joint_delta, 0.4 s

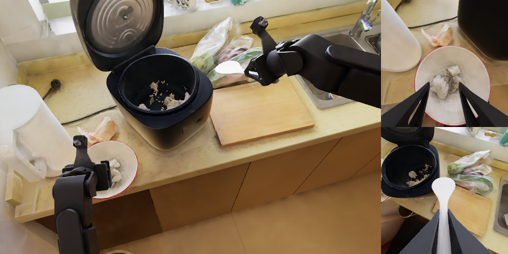R joints -82 50 85 -98 -87 -24 47, 557 -212 278, 59 29 -75, 41 -91 -3, 16. L joints 15 -9 1 99 13 -7 -74, 488 233 94, 63 -9 -77, -15 -99 0, 57. Camera 113 71 773, 54 -15 -83, -27 -96 0

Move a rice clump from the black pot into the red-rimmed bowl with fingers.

R500500500500500500500484 L457487520661522525526501
